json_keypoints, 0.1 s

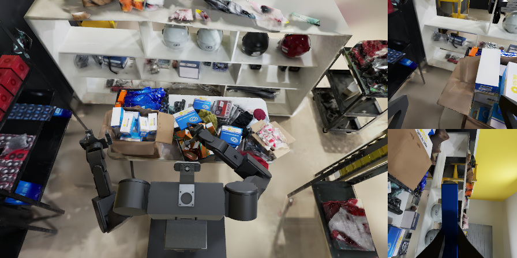R 459 6 393, 71 69 -15, 10 12 99, 9. L 374 493 406, 90 30 -33, 32 -95 1, 99. Camera -174 -9 1439, 50 -1 -87, 2 -100 2
{"right": {"points": [373.7, -76.7, 410.9, 457.5, 4.0, 378.3, 460.4, 7.4, 407.0]}, "left": {"points": [266.2, 456.5, 444.9, 392.9, 436.3, 406.1, 354.4, 549.3, 405.2]}}

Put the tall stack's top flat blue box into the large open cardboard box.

{"right": {"points": [375.5, -47.7, 412.8, 456.6, 36.8, 384.7, 458.7, 39.0, 404.4]}, "left": {"points": [264.0, 469.9, 442.3, 391.0, 452.8, 403.1, 349.7, 564.8, 402.2]}}
